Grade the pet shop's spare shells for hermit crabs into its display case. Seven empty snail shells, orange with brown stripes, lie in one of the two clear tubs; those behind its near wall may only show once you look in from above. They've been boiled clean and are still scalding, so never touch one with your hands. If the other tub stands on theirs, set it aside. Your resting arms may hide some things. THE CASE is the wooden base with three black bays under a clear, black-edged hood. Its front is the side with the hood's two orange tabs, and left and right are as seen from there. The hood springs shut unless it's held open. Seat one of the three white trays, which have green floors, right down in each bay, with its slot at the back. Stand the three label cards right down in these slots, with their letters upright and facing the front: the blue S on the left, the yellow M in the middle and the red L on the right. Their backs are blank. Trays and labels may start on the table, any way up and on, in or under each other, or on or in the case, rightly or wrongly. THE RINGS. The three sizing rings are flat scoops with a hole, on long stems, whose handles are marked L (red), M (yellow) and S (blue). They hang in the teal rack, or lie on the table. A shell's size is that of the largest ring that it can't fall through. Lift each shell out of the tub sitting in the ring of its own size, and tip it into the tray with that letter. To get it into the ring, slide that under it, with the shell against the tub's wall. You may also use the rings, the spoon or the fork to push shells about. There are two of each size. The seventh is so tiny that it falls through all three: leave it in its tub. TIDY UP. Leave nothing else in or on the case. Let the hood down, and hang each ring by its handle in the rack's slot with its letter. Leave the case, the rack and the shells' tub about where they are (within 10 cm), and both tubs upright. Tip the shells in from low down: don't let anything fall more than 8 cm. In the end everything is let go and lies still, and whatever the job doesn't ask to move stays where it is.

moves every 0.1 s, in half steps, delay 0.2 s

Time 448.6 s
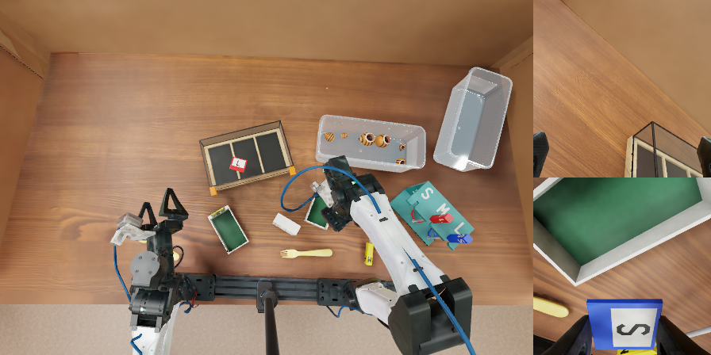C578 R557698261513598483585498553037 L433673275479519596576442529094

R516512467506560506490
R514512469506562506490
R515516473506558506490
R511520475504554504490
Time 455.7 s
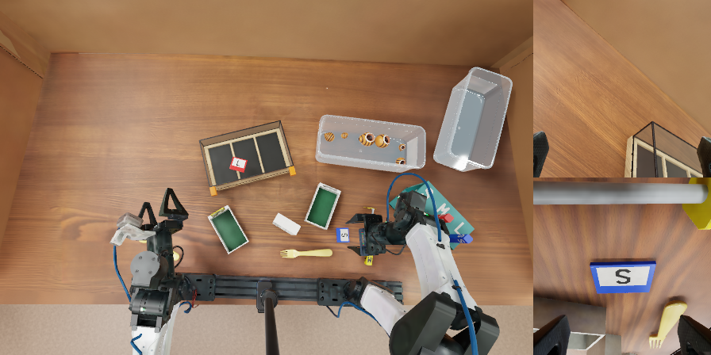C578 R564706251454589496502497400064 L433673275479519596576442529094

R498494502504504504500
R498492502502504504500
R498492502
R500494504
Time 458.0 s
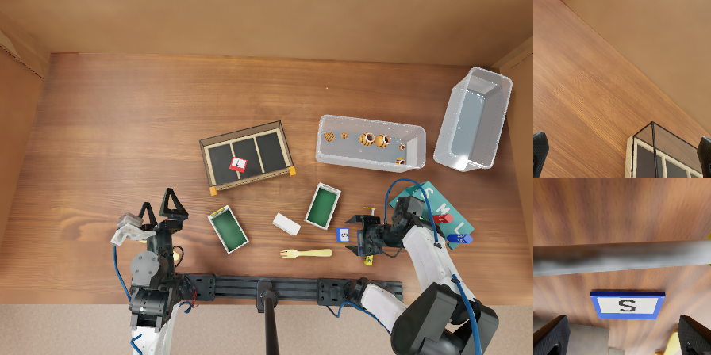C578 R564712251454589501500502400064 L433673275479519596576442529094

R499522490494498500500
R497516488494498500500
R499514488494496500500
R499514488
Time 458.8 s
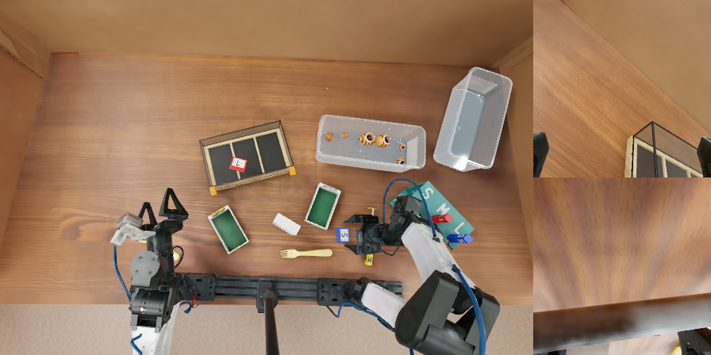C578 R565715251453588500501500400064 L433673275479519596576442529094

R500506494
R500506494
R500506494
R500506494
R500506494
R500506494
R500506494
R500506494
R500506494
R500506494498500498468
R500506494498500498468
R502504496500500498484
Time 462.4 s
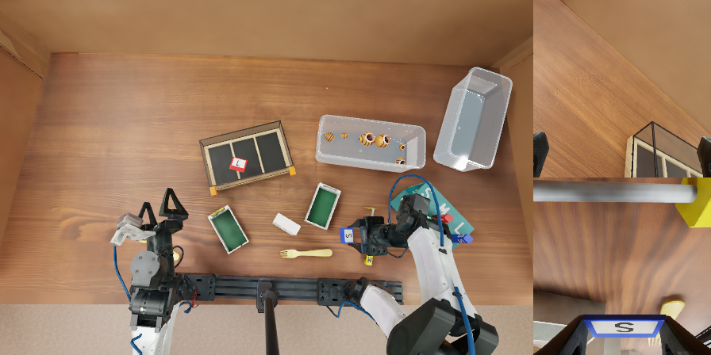C578 R564702251456590500505502400042 L433673275479519596576442529094

R494448536522482463490
R496452538522484461490
R498460540524484461490
R500466542528484459490
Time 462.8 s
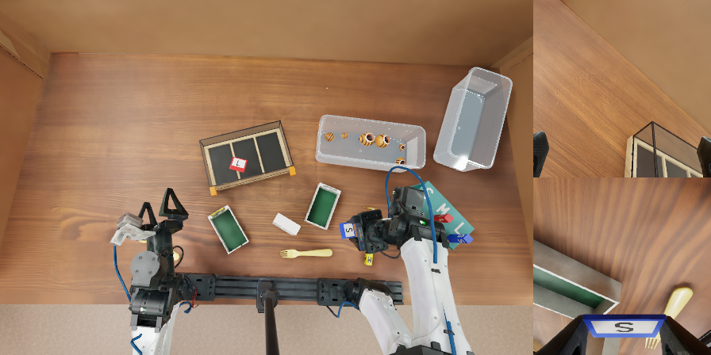C578 R562695255471596506520512403042 L433673275479519596576442529094

R500474546530484458490
R500476548532484458490
R502482546530486458490
R502484542530486458490
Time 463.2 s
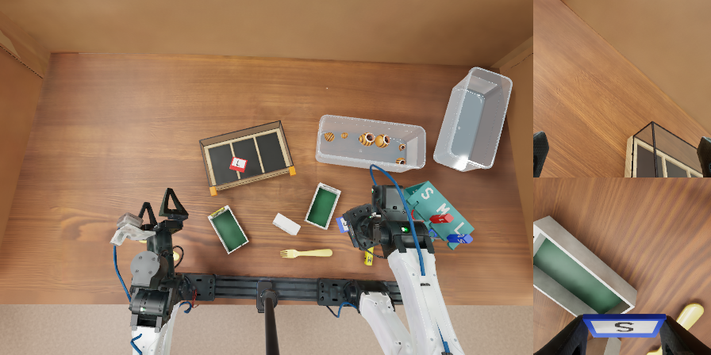C578 R560693260487598514535518408042 L433673275479519596576442529094

R504488538528486457490
R504492534528484457490
R506494532528484457490
R506494532528484457490
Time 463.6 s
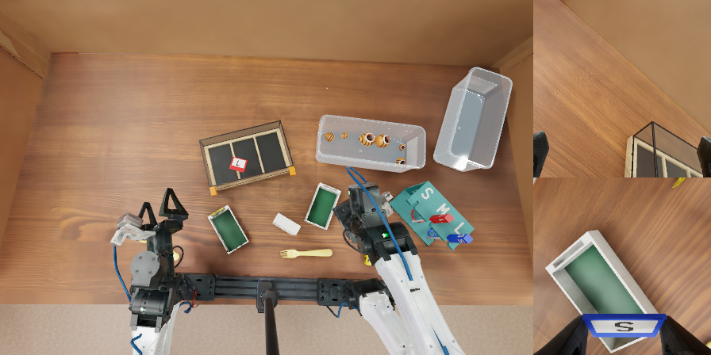C578 R557691267503596529551524417042 L433673275479519596576442529094

R506494532528482455490
R506492532528480453490
R506494532528480453490
R506494532526480453490
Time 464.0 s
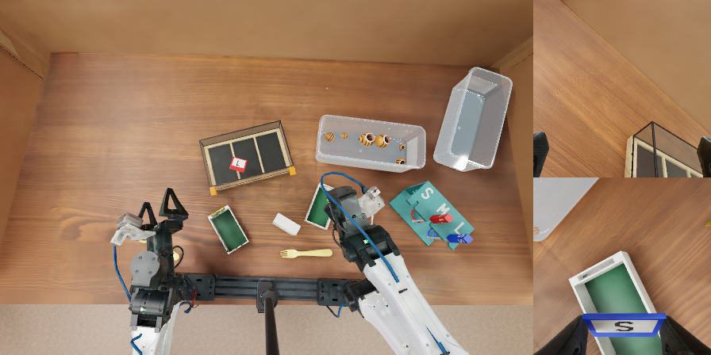C578 R555691273516588545565525428042 L433673275479519596576442529094

R506494532526480451490
R504492530526478451490
R503492528525478449490
R503490528525478449490
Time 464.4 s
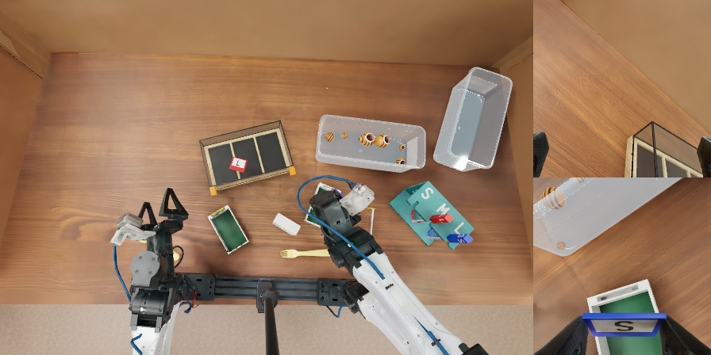C578 R553691279526576560577521440042 L433673275479519596576442529094

R503492528523478447490
R503492526521478447490
R505508516514482453490
R508520506506488462490
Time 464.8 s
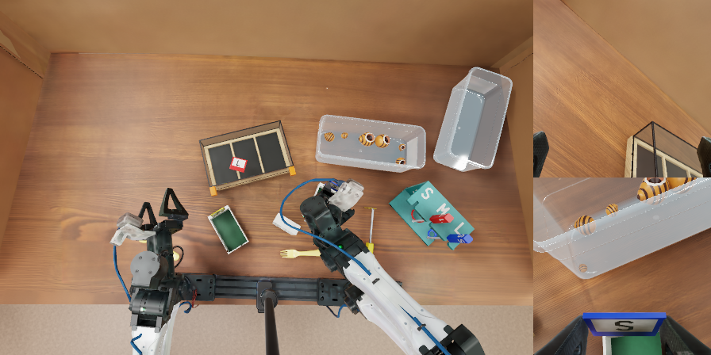C578 R551690285530558575587514454042 L433673275479519596576442529094

R508522498501492472490
R504520496499496482490
R502516496501498488490
R500516496502498492490
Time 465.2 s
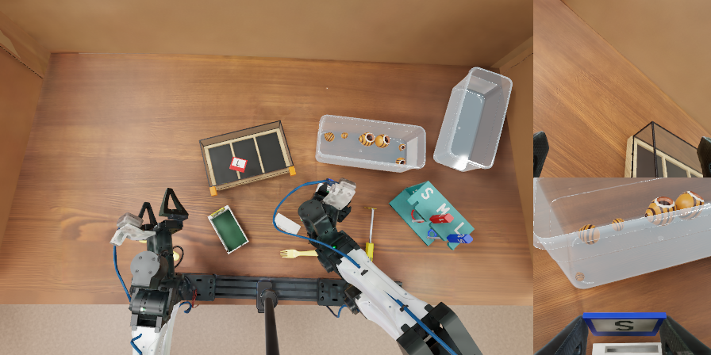C578 R552694287533549580592502461042 L433673275479519596576442529094

R500516496
R500516498
R500516496
R500510496
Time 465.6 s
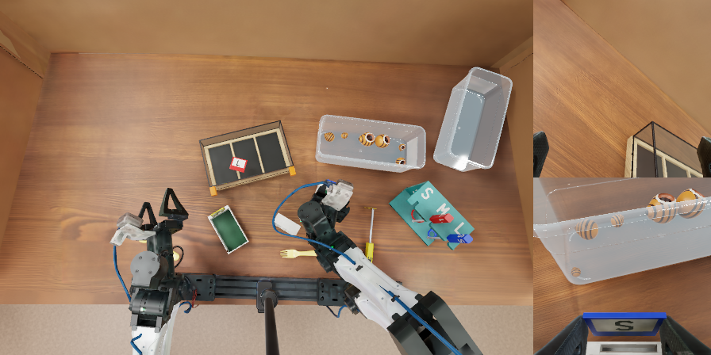C578 R552696287534548581592500461042 L433673275479519596576442529094

R500504496
hold
hold
hold
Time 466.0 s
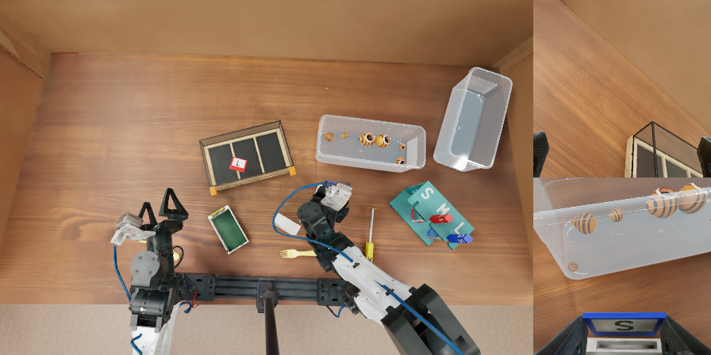C578 R552698287534548581592499462042 L433673275479519596576442529094

R498502498
R498508496502502500490
R500514494502502502490
R500514494502502504490
R500510496
R500504498
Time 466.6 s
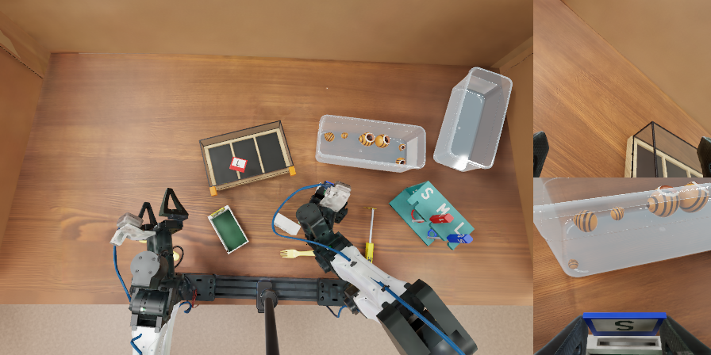C578 R552700286534548581592499462042 L433673275479519596576442529094

hold
hold
hold
R498502498
R500506498
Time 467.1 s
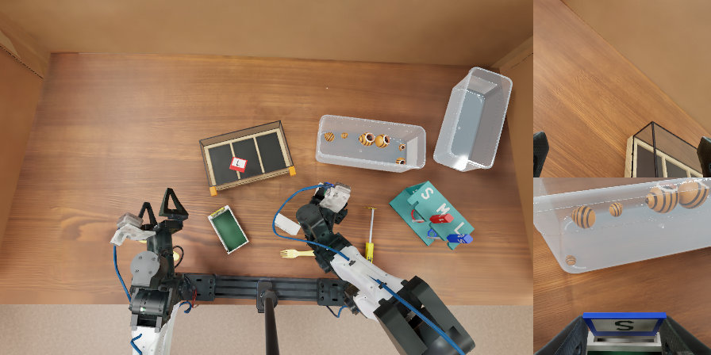C578 R552701286534548581592499462042 L433673275479519596576442529094

R502512496498500500490
R504516494494500496490
R504516494494500496490
R502518496494500496490
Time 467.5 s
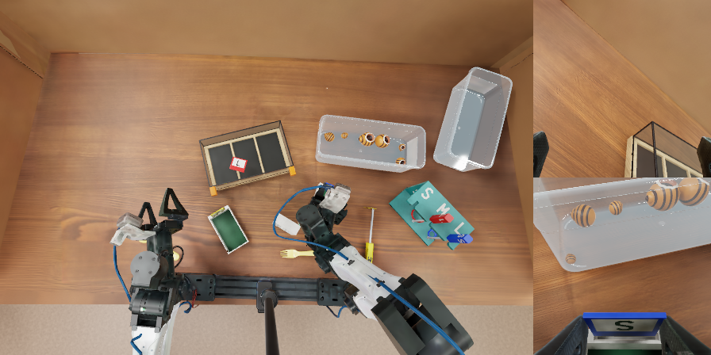C578 R552702286534548581592500461042 L433673275479519596576442529094

R504518494492500494490
R502514496494500496490
R500506498
R500504498
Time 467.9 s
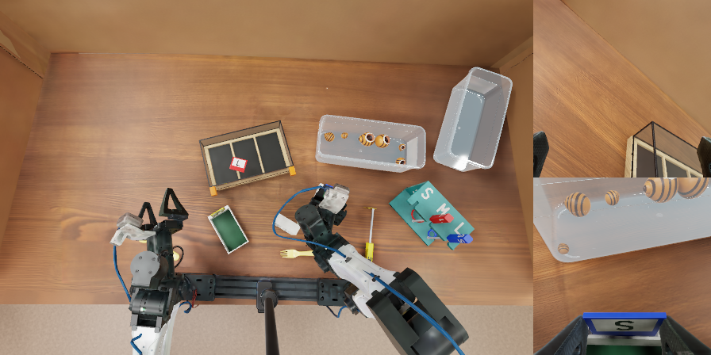C578 R553704285535550579592497461042 L433673275479519596576442529094

hold
hold
hold
hold
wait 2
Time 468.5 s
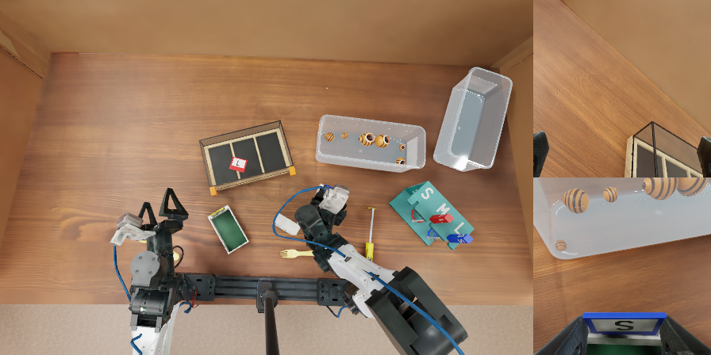C578 R553705285536550579592496461042 L433673275479519596576442529094

hold
R498500502500500500521 L506502504496504502500
R498500502500500500521 L514502509494506504500
R489480515506500506514 L533506520485516511500
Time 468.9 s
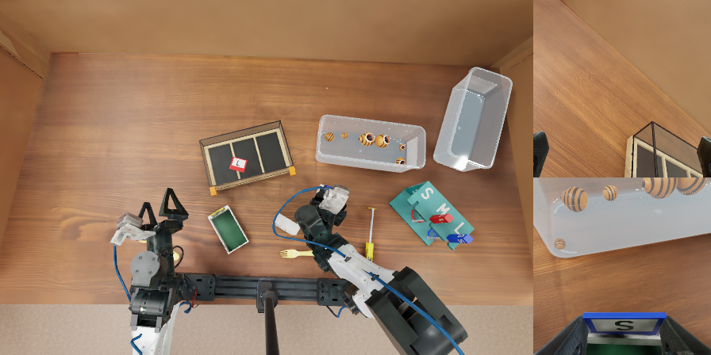C578 R553705285536550579592495461045 L433673275479519596576442529094

R481460527515500511500 L546516530471522517500
R479434517514500509500 L554528537459526524493
R478414503510500509500 L558528543457528528493
R495406486506498508500 L556524543459528528493
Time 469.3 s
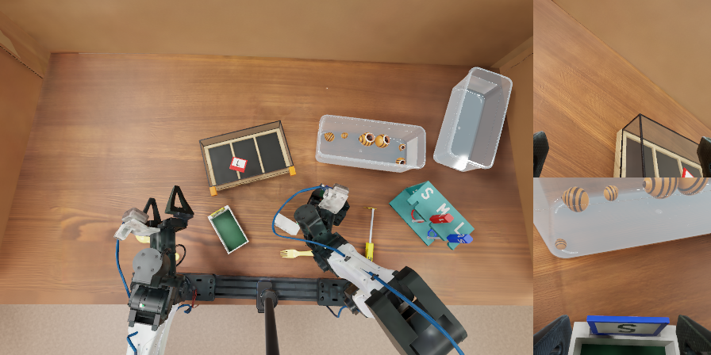C578 R553704285535551579592495462062 L439671278487522597580445523093

R513404479505498510500 L556526541461528528500
R515424483504496508500 L546522534469524522500
R525434489503492510500 L544522530471522519500
R539442486496486508500 L544522530473522519500
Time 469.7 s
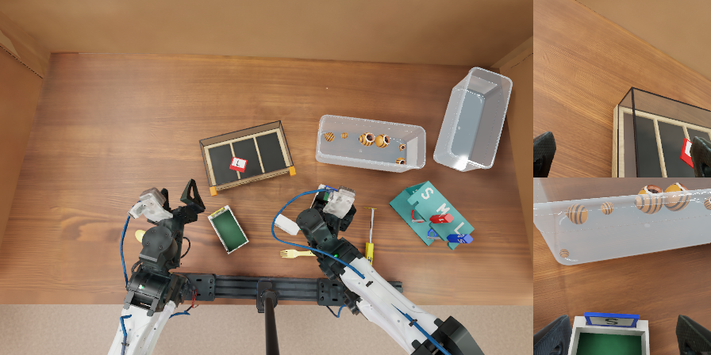C578 R554693280535552578593493463062 L447673283496537593589459520085

R551440481492482508500 L548526532469524520500
R530456490494480506500 L535532524473518517500
R526458491492476506500 L537532526473520517494
R533452486488474505500 L541532528471522517494
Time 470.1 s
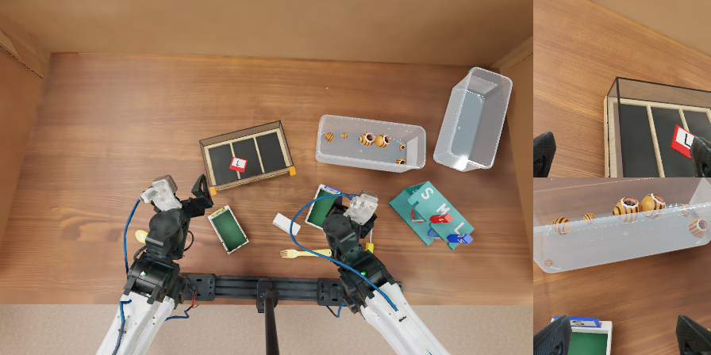C578 R563684275532555577593497464062 L453672287503545589593467514085

R543440482490472506500 L548532532469524520500
R516444495498470506500 L537532524475520515500
R510448495498466506500 L545532528471524517500
R518448491496466506500 L556538533463528522500
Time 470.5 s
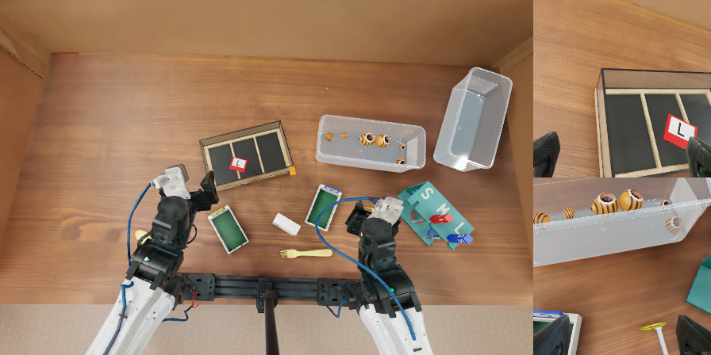C578 R573679271528562573594497466062 L458673290507554584596475508080

R512448497502472504500 L570532544461534526493
R486456509508470502500 L572540544459536528493
R476472509508474502500 L572540544461538526493
R484474507508484500500 L568538547463536526500
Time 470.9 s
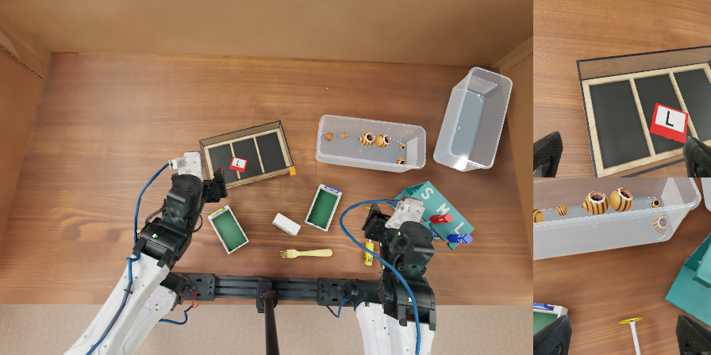C578 R579675268522567571596498472062 L466675294511567573599485499075

R490472506508490500500 L552540533471528519500
R494472506508492500500 L548544530473526517500
R496478506508494500500 L543546524471524517500
R498490504 L543548528473522517500
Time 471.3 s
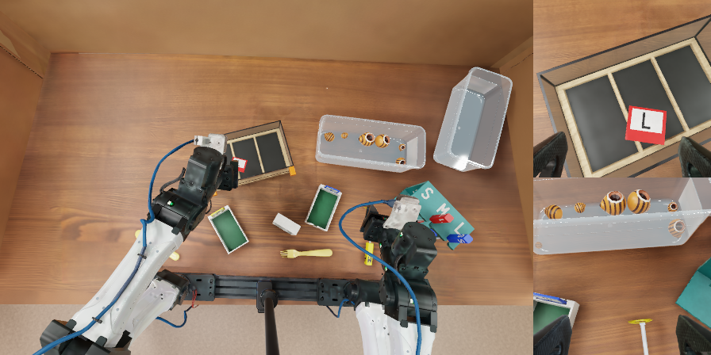C578 R577674269516567573598499479062 L474675300514578561599494485070

R498494502 L539550524475520515500
L529556517479514511500
R502496502 L521560513482510509500
L516566507484508509500
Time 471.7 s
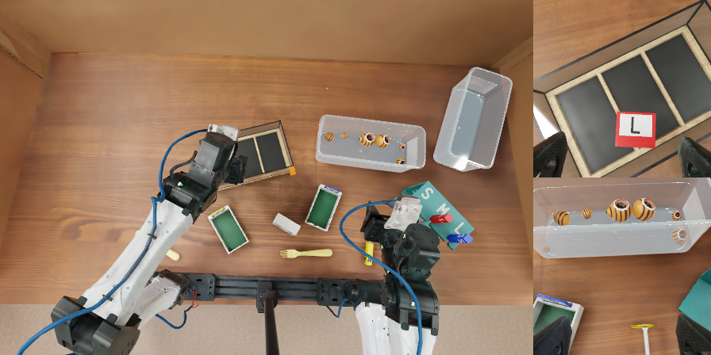C578 R576672269514565575598500482062 L479675303514583554597498477070

L514566509484506509500
L514570507484506509500
L512574505482506509500
L510570503482504507500
